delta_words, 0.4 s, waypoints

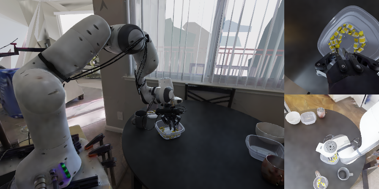R 208 582 820, 21 97 -10, -86 23 45, 25. Camera 611, 0 38 92, 100 -1 0

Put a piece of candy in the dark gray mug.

R right 10 down 10 away 3 tipnear 1 tipright 1 close 1
